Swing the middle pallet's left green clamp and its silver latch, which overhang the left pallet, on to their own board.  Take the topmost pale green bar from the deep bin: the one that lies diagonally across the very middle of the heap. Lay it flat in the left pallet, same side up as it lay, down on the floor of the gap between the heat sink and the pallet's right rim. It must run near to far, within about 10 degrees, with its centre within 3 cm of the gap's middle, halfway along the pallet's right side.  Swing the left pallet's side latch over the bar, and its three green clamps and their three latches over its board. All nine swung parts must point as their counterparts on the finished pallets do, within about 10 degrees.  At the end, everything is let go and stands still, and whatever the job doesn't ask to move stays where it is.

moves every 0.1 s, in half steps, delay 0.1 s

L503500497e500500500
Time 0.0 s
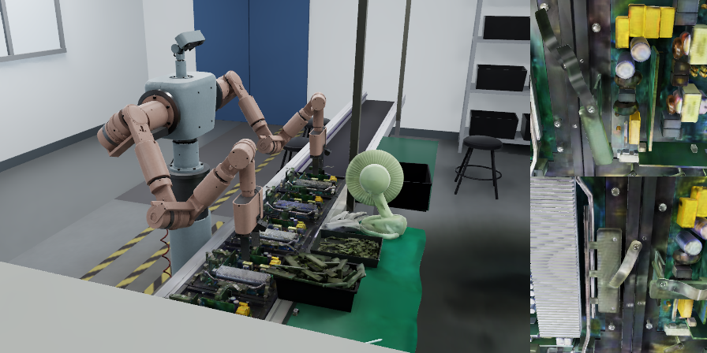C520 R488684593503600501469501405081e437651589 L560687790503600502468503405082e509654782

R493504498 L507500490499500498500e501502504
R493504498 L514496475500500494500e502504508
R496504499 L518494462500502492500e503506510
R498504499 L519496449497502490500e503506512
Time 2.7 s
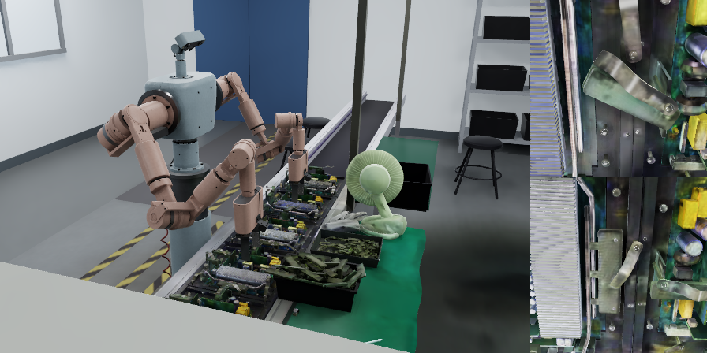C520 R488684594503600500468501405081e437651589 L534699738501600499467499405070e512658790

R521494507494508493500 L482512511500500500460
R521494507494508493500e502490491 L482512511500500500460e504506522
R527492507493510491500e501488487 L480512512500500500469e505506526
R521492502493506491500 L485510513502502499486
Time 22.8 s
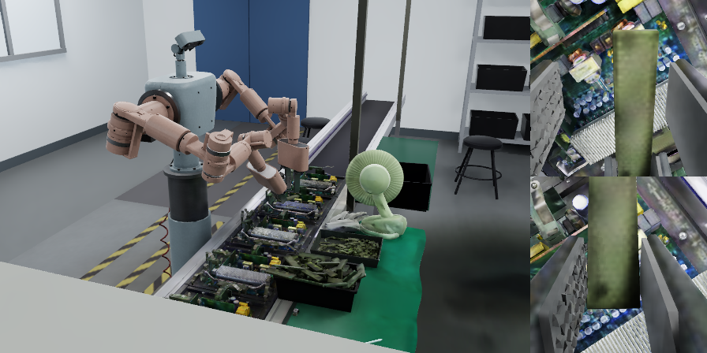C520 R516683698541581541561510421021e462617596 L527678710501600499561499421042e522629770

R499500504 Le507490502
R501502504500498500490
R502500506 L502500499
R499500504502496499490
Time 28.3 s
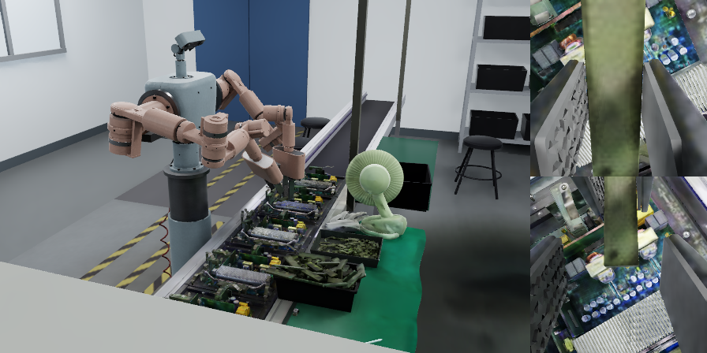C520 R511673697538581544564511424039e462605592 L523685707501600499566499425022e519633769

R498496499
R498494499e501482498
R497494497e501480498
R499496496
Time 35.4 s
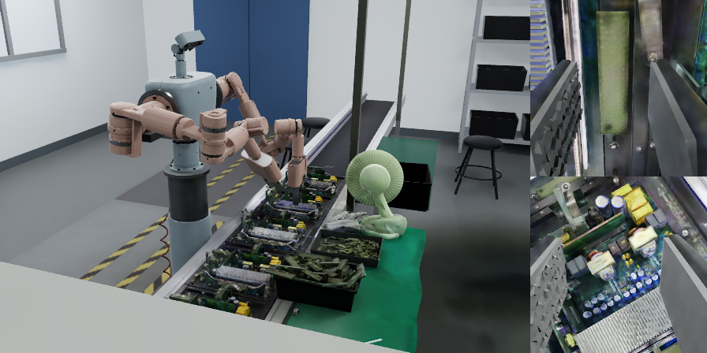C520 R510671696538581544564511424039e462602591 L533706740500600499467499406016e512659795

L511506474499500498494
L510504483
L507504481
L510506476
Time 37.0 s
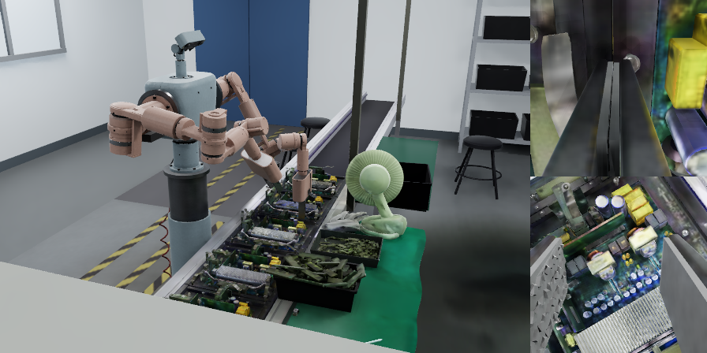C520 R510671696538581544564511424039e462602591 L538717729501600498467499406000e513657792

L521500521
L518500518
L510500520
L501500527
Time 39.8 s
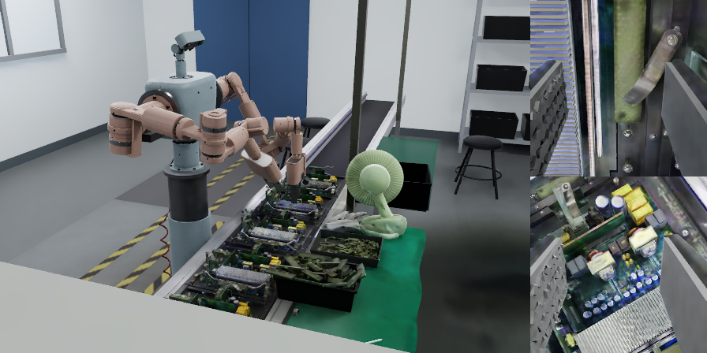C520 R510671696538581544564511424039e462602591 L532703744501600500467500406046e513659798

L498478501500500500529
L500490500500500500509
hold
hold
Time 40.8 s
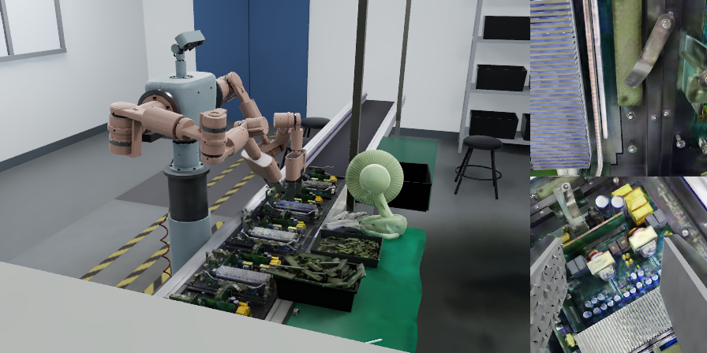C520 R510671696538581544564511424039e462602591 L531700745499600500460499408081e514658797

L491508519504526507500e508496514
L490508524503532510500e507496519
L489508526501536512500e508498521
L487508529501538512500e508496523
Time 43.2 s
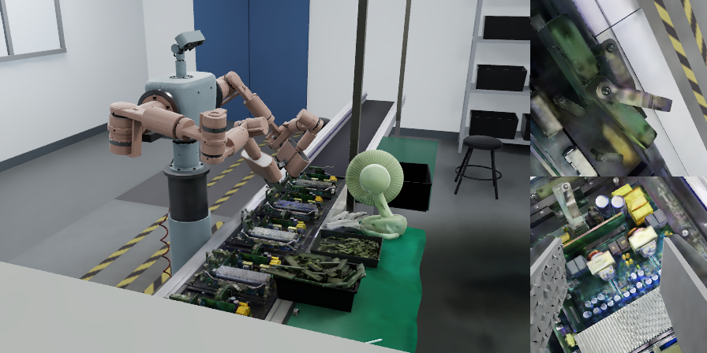C520 R510671696538581544564511424039e462602591 L509696783445581518448449568081e525648828

L490488515485518513500e503490518
L491488513489516512500e504492513
L493490512490512509500e503494510
L496494507493508506500e500496508
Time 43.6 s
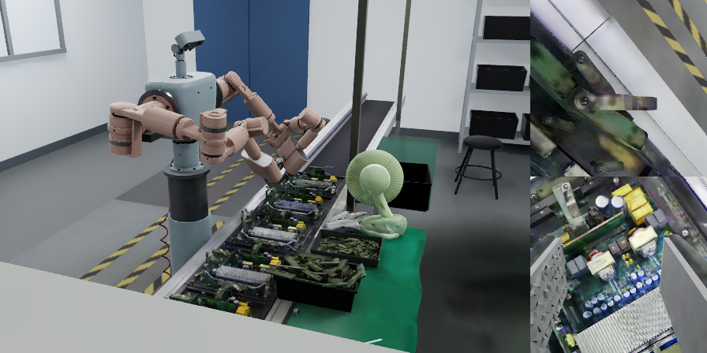C520 R510671696538581544564511424039e462602591 L506693787439577517465454581081e525646831

L497496505497504503500e501498504
Le501500502
hold
hold
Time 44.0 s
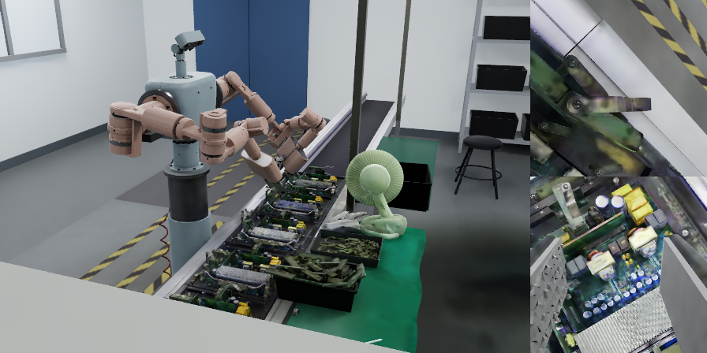C520 R510671696538581544564511424039e462602591 L506693788438576517468455583081e525646832

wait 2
L490506501
L478510502
L474510503
L474512503
L478510502e498498515
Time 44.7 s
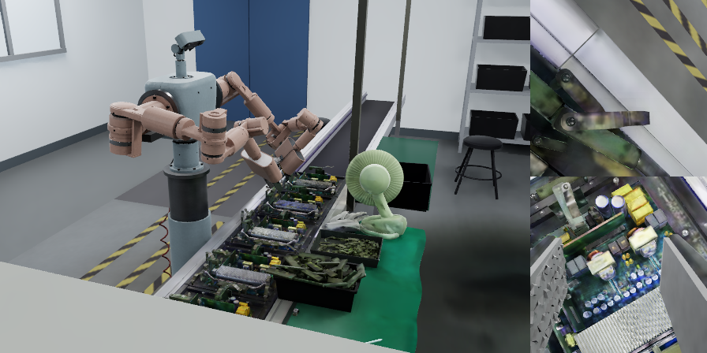C520 R510671696538581544564511424039e462602591 L502694788438576517468455583081e524647834

L478512502e500496515
L478514504
L476516503
L476516503
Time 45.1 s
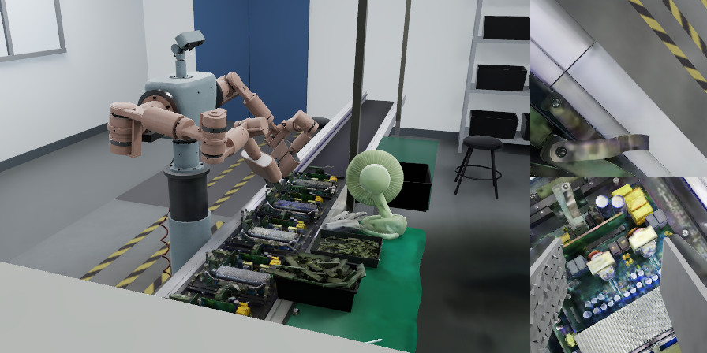C520 R510671696538581544564511424039e462602591 L497697788438576517468455583081e523648836

L476516503
L480514502
L488520501
L496526501e500496508
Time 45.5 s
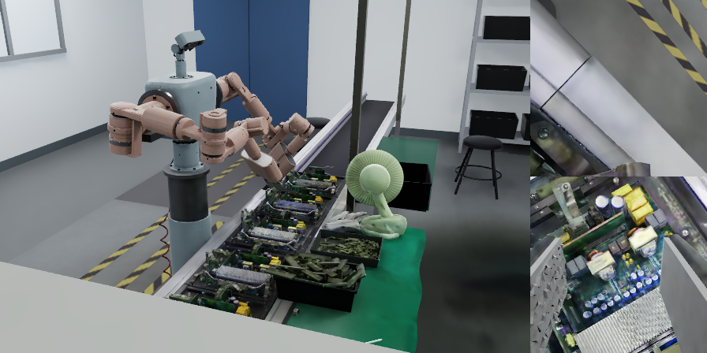C520 R510671696538581544564511424039e462602591 L493700788438576517468455583081e520650838

L498528501e502496508
L501524504
L512512507
L522504510
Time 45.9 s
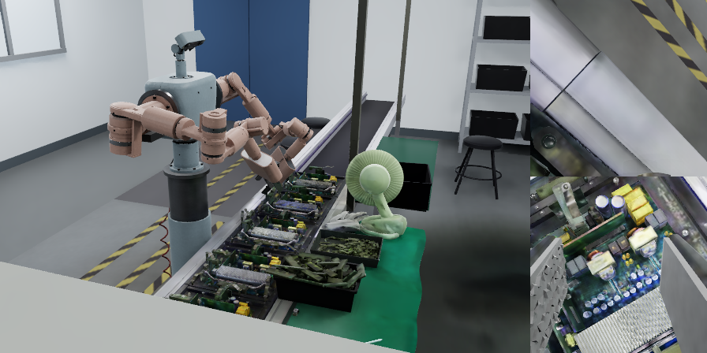C520 R510671696538581544564511424039e462602591 L493704788438577517468456584081e520651839

L522500510
L523500508
L527500507
L526500503
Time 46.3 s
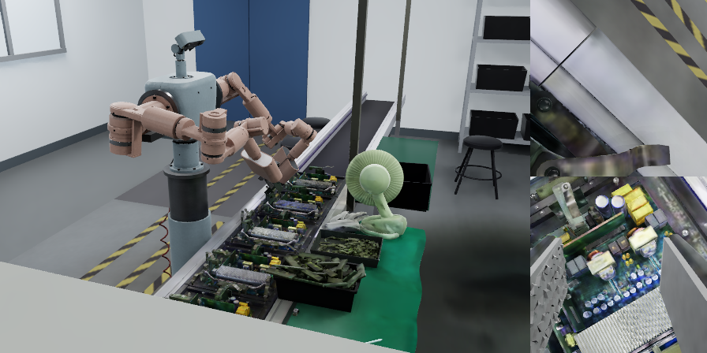C520 R510671696538581544564511424039e462602591 L497705791437576517469455584081e521649839

L525504501490512503500
L525506501481524505500e513486496
L525508499478526504500e513486496
L525508499478526504500
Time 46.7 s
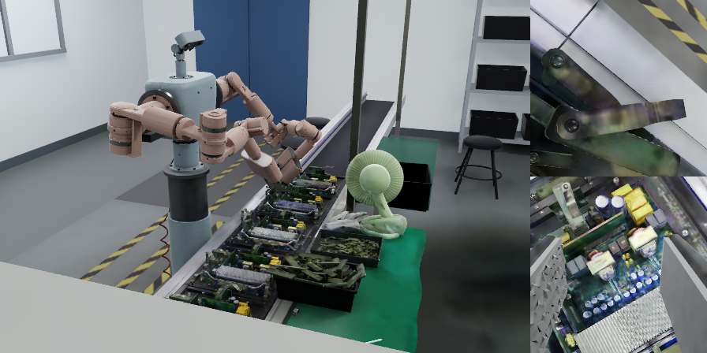C520 R510671696538581544564511424039e462602591 L502706791438576517478461589081e523647839

L521510500479526506500
L518510499479528506500
L518510497479528506500
L518510497477526507500
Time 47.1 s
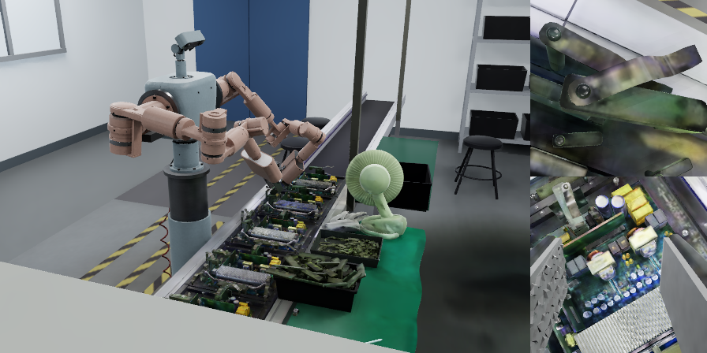C520 R510671696538581544564511424039e462602591 L507708792438576518502479598081e524646837

L516510498477526507500
L516510498479526506500
L511506495488516503500
L504502493
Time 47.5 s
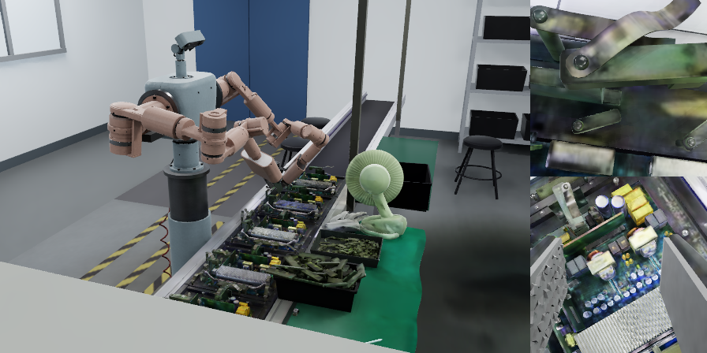C520 R510671696538581544564511424039e462602591 L510710791438576518521495598081e525646835

L503488497498502499500
L502476501496504499500
L503470503496504501500
L505470505496504501500
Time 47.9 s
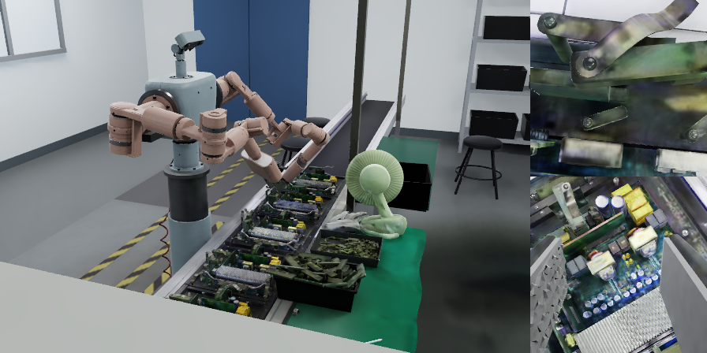C520 R510671696538581544564511424039e462602591 L510707791438576518524497597081e526645835

L505472503496506501500
L505480503
L506490513498504499460
L507498523498506499460
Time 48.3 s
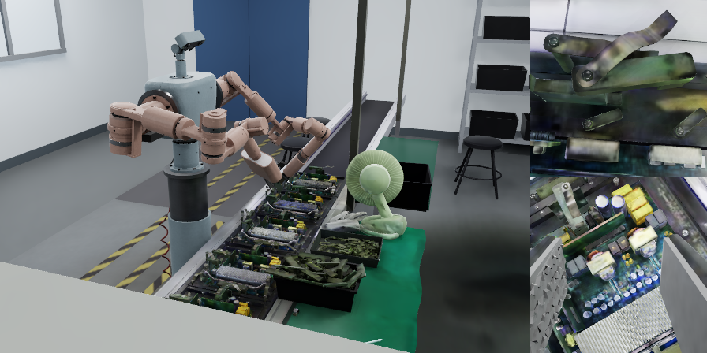C520 R510671696538581544564511424039e462602591 L511703791438576518527499596081e527643835

L508500529499506498460
L506500521501504498460
L504506522501504496470
L505512524499504496488
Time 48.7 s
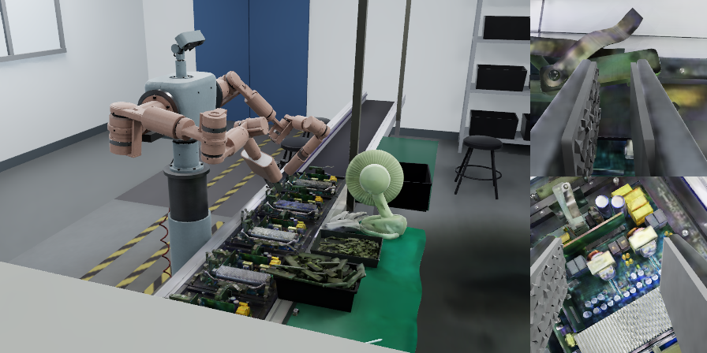C520 R510671696538581544564511424039e462602591 L513702796440578520531499595006e527641839

L506514527499506498500
L503508518
L500514508
L499524502
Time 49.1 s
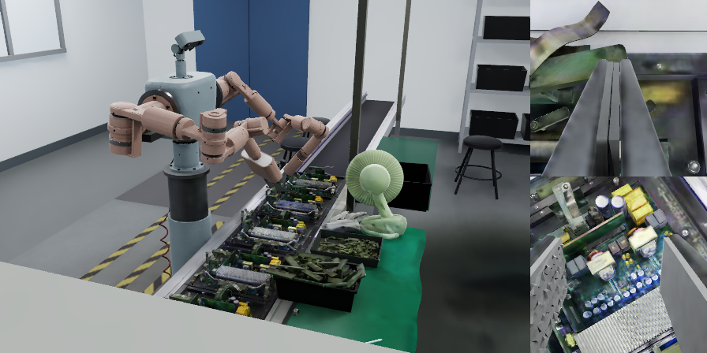C520 R510671696538581544564511424039e462602591 L514705800442579521534500594000e526642841

L498530501
L498528501
L487516506
L477504508
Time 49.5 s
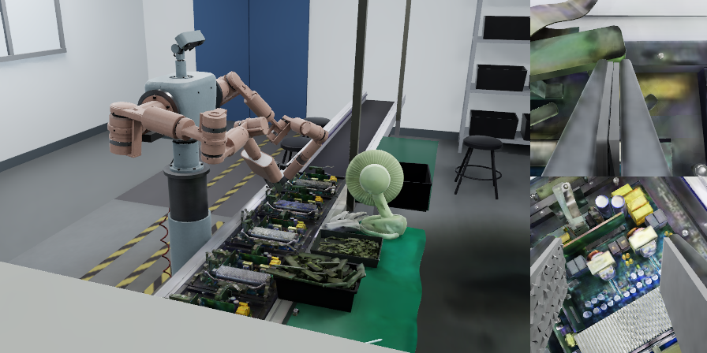C520 R510671696538581544564511424039e462602591 L513710801442579521534499594000e524643842

L474500510
L472500512
L472500512
L472500512
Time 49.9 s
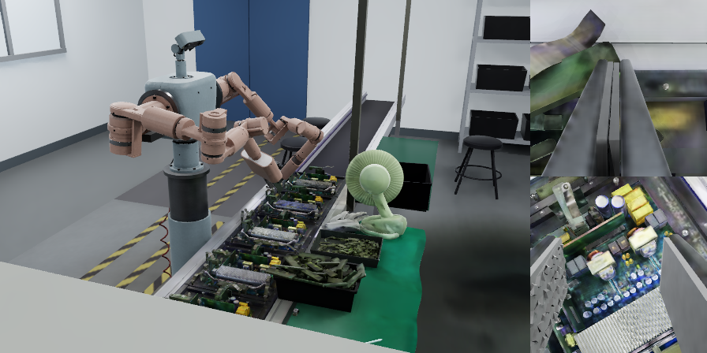C520 R510671696538581544564511424039e462602591 L508710803442579521534499594000e522645845

L481502507
L480502504
L475500501
L471500500
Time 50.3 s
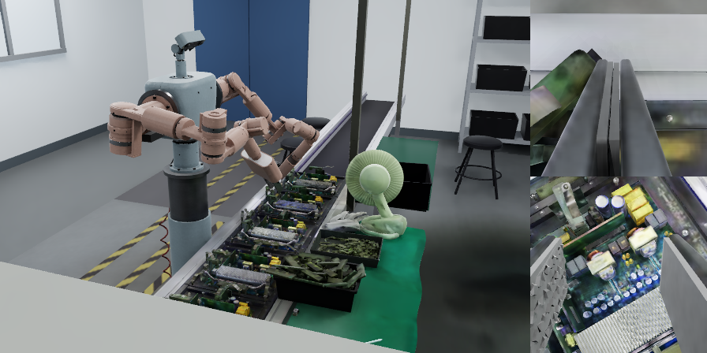C520 R510671696538581544564511424039e462602591 L504710804442579521534499594000e520645847

L476500490
L484500480
L488500480
L505500482
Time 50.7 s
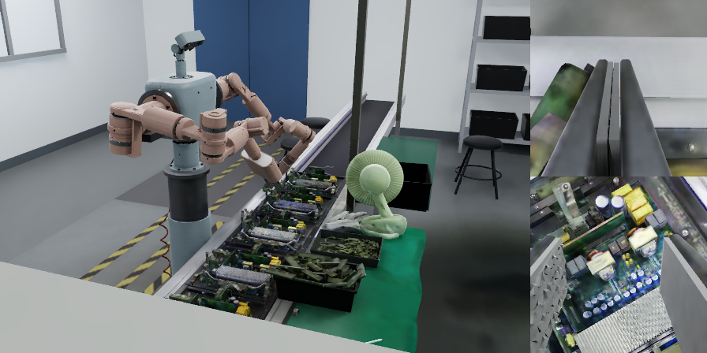C520 R510671696538581544564511424039e462602591 L500710802442579522534499594000e519647847

L521500486
L527500486
L520500490
L520500490
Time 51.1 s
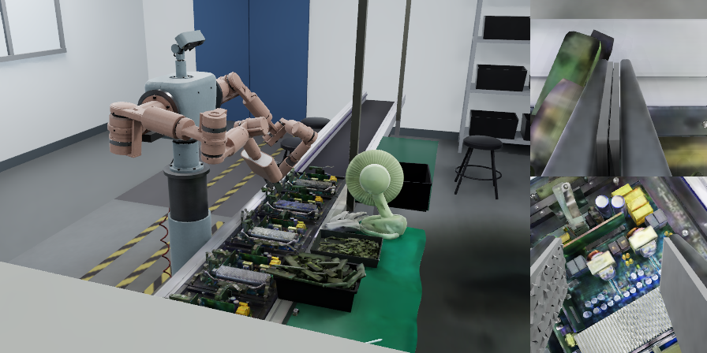C520 R510671696538581544564511424039e462602591 L502710799442578522534499594000e521647843

L524500489
L528500488
L524500489
L523500487
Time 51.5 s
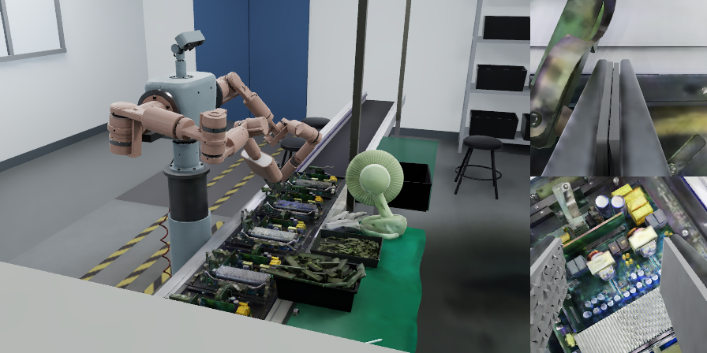C520 R510671696538581544564511424039e462602591 L506710797442578522534499594000e523646841

L524500483
L524500483
L521500486
L513498480
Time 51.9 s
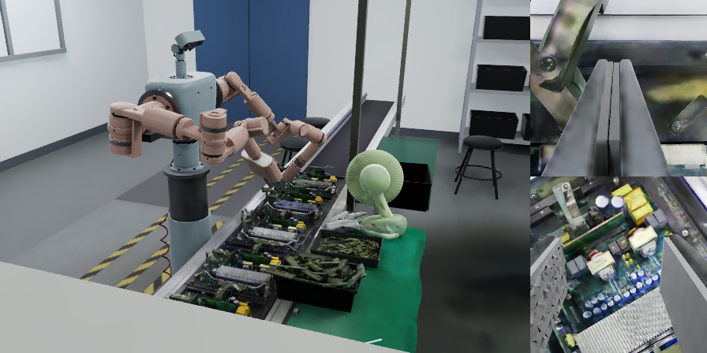C520 R510671696538581544564511424039e462602591 L512710794442578522534499594000e525645836

L507498473
L504500470
L502500477
L496498478
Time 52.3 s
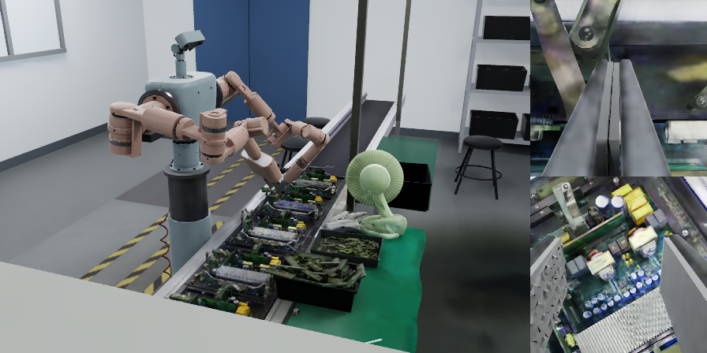C520 R510671696538581544564511424039e462602591 L513710789442579522534500594000e526645831

L489498476
L487500475e490518480
L488500479e491518482
L484500482
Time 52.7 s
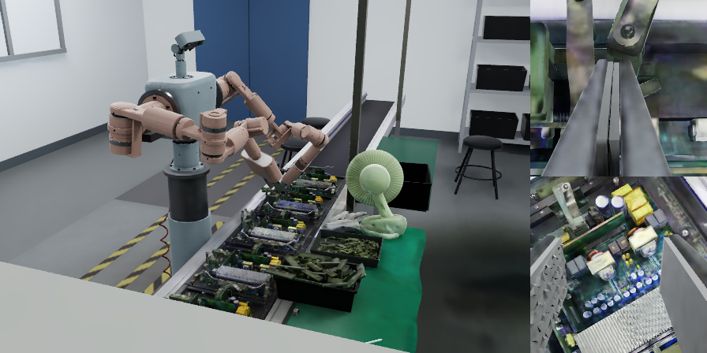C520 R510671696538581544564511424039e462602591 L511710785442579522534499594000e526647827

L483498484
L484498486
L485500485
L489500491
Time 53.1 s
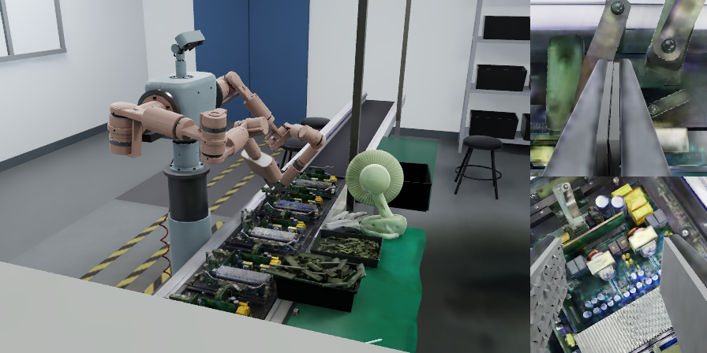C520 R510671696538581544564511424039e462602591 L509709782442579521534499594000e525648825

L492500494
L495500495
L498488499
L499476502
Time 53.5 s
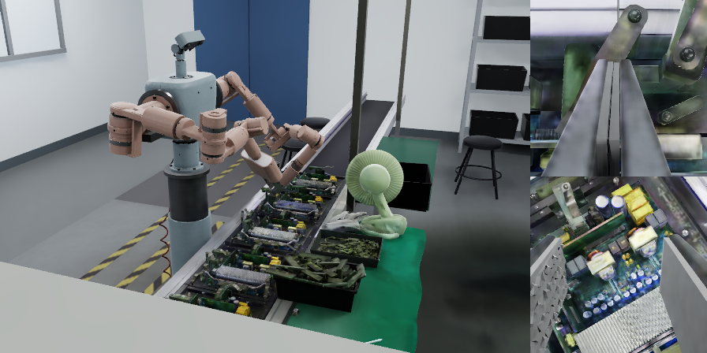C520 R510671696538581544564511424039e462602591 L507709780442579522534499594000e525649824

L501470504e501498504
L503472503
L503474503
L502484501
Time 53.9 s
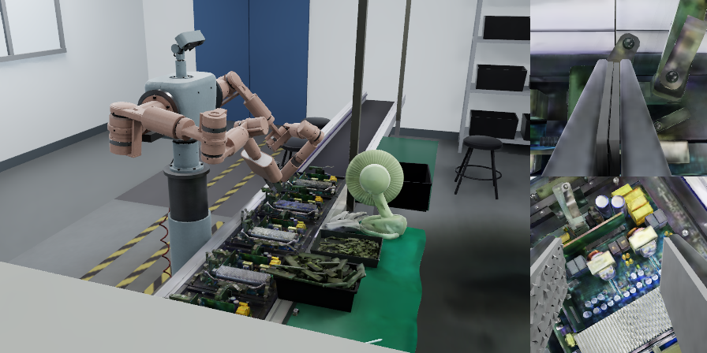C520 R510671696538581544564511424039e462602591 L507704781442578522534499594000e525648824

L502494499
hold
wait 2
L490500507503494497500
L479500512507488496500
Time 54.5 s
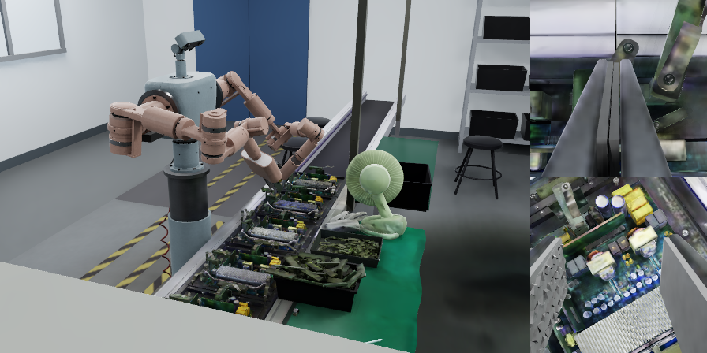C520 R510671696538581544564511424039e462602591 L507702781442579522533499594000e525648825

L473500516508488498500
L475500515508490498500
L476500517508490498500
L476500517510488497500
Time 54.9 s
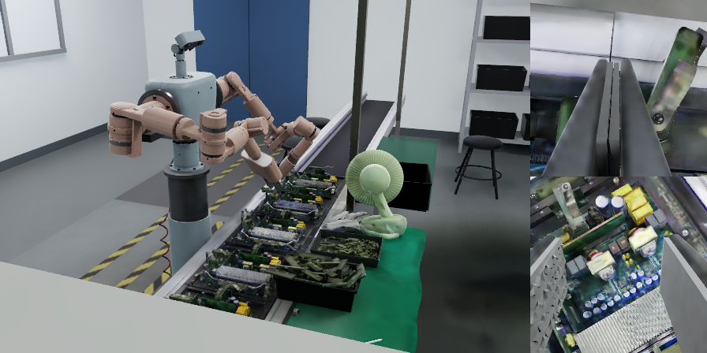C520 R510671696538581544564511424039e462602591 L502702784442579521525492597000e523649829

L475500515510488497500
L475500515508490498500
L479500514506492498500e498496521
L479504514508492498500e498496521
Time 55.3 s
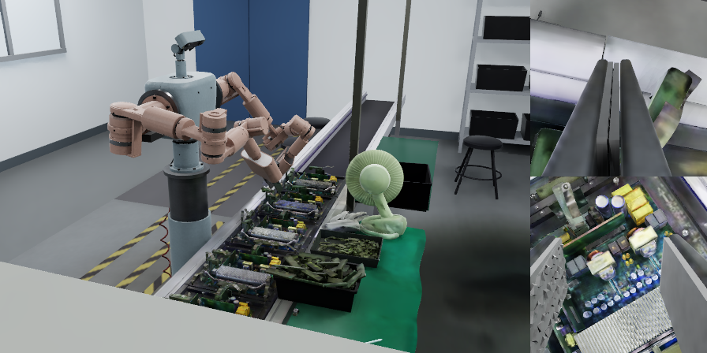C520 R510671696538581544564511424039e462602591 L497702787442579521516486598000e522651833

L480508516508490498500
L477510515508490498500
L477508515508490498500
L486516510504494499500
